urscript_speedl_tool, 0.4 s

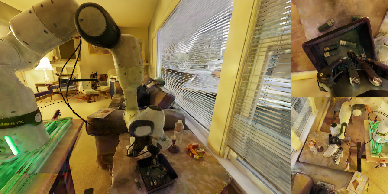R 57 538 489, 2 100 -1, 1 1 100, 10. Camera 587, 1 28 96, 100 -2 0

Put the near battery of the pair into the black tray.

speedl(in_tool([-0.001, 0.000, 0.029, 0.00, 0.00, 0.01]), a=5)
rq_move(255)
